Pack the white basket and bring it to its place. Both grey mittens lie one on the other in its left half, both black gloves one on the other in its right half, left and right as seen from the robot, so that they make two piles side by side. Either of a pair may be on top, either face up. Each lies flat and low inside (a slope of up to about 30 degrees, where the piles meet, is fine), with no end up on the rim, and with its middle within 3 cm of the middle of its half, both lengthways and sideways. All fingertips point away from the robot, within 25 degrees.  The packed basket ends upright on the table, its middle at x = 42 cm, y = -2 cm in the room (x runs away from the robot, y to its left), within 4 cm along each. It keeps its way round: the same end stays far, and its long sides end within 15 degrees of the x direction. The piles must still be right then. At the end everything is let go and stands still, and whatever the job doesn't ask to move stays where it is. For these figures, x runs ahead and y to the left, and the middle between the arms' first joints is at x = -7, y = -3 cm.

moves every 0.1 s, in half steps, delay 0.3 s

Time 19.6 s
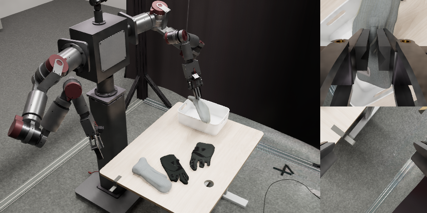C533 R436761552529595485510481402082e376719533 L556764677527594480412516456008e556714742

L519502567503458501493e517488522
L513502547503470501493e525476522
L514498531503482501493
L507498514501490502493
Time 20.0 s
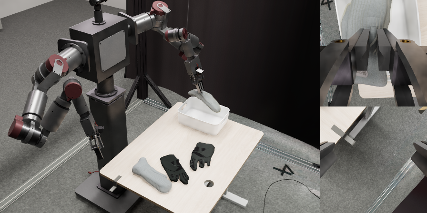C533 R436761552529595485510481402082e376719533 L561764694531595494436516425008e556717744

L501500504
hold
hold
hold
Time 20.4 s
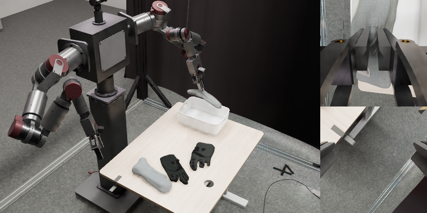C533 R436761552529595485510481402082e376719533 L563765700531595499446517418008e559715747

hold
hold
hold
hold
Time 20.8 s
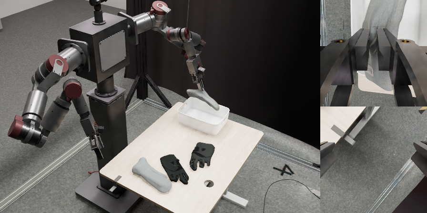C533 R436761552529595485510481402082e376719533 L563765700531595499446517418008e559715747

L503516501
L503530501
L502560503
L503584505502502499493e503522539
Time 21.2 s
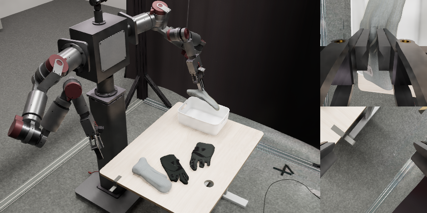C533 R436761552529595485510481402082e376719533 L563765700531595499446516417008e559715748

L502600506e498526540
L505602504
L492590488
L481578476
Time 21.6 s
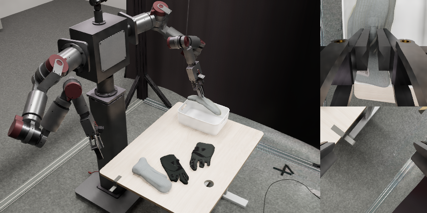C533 R436761552529595485510481402082e376719533 L563778699531595499445517418008e559719752

L482568481
L489562491
L496550498
L499540503
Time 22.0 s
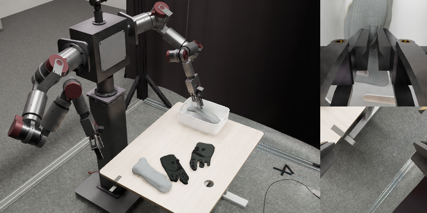C533 R436761552529595485510481402082e376719533 L562796696531595499446517418008e556725755

L502522503
L501506502
hold
hold
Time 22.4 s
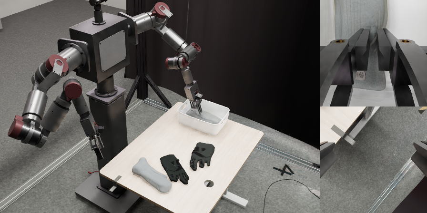C533 R436761552529595485510481402082e376719533 L561806696531595499446517418008e553729756

L506496508500500500537
L512490518500500500537
L515474521500500500528
L514462520500500500509
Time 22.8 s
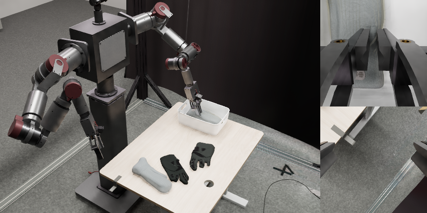C533 R436761552529595485510481402082e376719533 L561806696531595499446517418012e553729757

L508428509499502498500
L503398498
L493426444497526495500
L485464396494548492500
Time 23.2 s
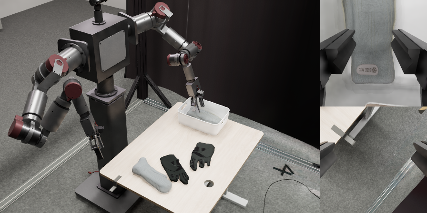C533 R436761552529595485510481402082e376719533 L563800700531595499445517418043e556727759

L478498377493554490500
L474520374496558491500
L474526374494558492500
L474526374493556490500
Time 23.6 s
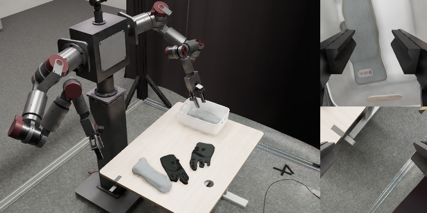C533 R436761552529595485510481402082e376719533 L562788687533594490428519433043e557721752

L476528376493556490500
L474526374494556492500
L474526374494556492500
L472526374493556490500
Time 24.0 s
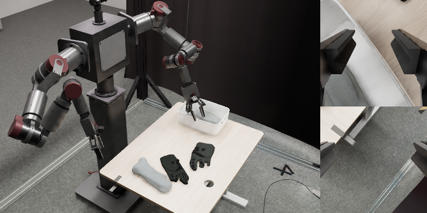C533 R436761552529595485510481402082e376719533 L556794660531591472407523470043e554719743

L475524389494548492500
L477520402494544495500
L483512429496530498500
L488506455497516499500
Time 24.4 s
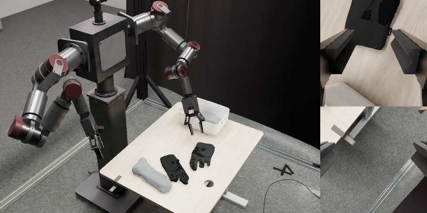C533 R436761552529595485510481402082e376719533 L552800634523587457405530511043e549717734

L491502477499508498500
L495500493
hold
hold
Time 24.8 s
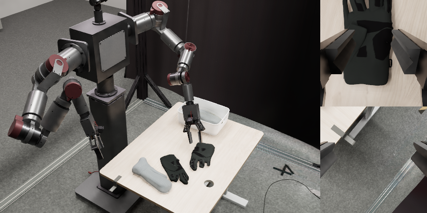C533 R436761552529595485510481402082e376719533 L549803621515586451410533529043e543716728

hold
L500516500
L500532500
L497542499
L496552501499498503500
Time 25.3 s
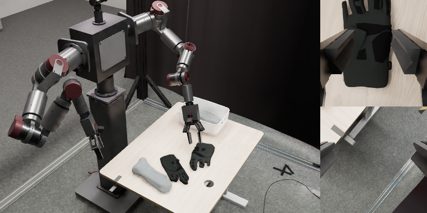C533 R436761552529595485510481402082e376719533 L549803620516586451410533529043e542716727

L496540501
L496526501
L497512499
L498504501
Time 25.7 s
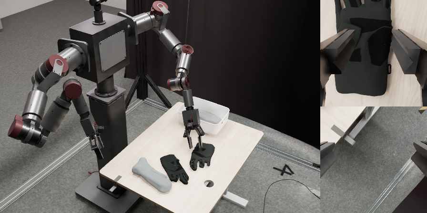C533 R436761552529595485510481402082e376719533 L549811620516585450410533528043e539719726

hold
hold
L500502500500500500460
L500504500501500497460
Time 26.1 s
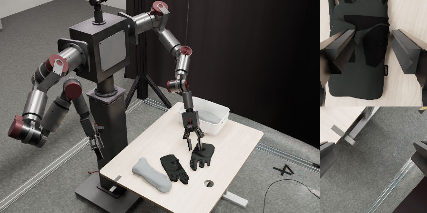C533 R436761552529595485510481402082e376719533 L549814620515586451410532528043e538720726

L500506500501500497470
L500506500500500500489
L500502500500500500493
L500500500500500500493
